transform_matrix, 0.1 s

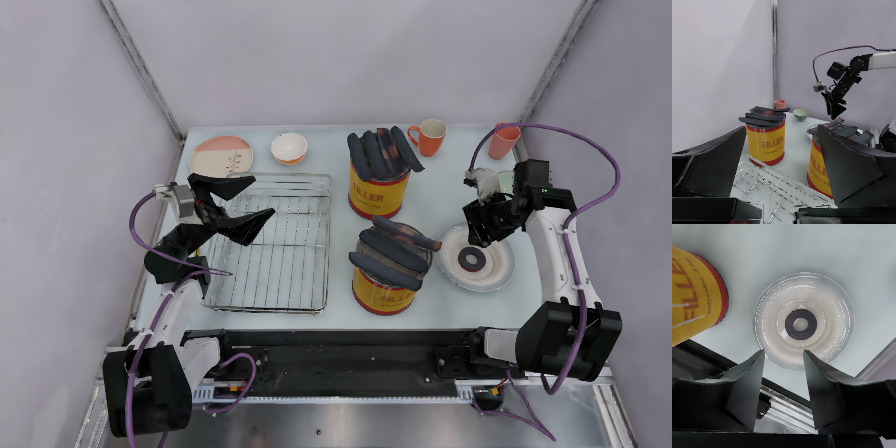R 262 -310 175, 41 29 -87, 53 -85 -3, 47. L 246 179 366, 46 -79 41, -87 -50 1, 86. Camera -176 11 953, 52 2 -86, 0 -100 -2
right matrix: 0.743 0.529 0.410 0.262 0.446 -0.848 0.287 -0.310 0.500 -0.031 -0.866 0.175; gripper: 0.047
left matrix: -0.198 -0.867 0.458 0.246 0.364 -0.498 -0.787 0.179 0.910 0.011 0.414 0.366; gripper: 0.086

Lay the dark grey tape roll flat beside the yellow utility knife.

right matrix: 0.801 0.480 0.357 0.264 0.421 -0.876 0.234 -0.313 0.425 -0.037 -0.904 0.132; gripper: 0.046
left matrix: -0.196 -0.867 0.459 0.246 0.365 -0.499 -0.786 0.179 0.910 0.013 0.414 0.366; gripper: 0.087
